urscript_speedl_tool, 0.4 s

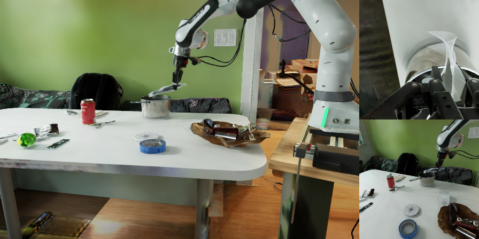R -23 190 1422, -19 98 7, -24 2 -97, 22. Camera 352, 0 25 97, 100 0 0

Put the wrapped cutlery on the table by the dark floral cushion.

speedl(in_tool([0.133, -0.040, -0.016, -0.02, -0.33, -0.07]), a=5)
rq_move(254)
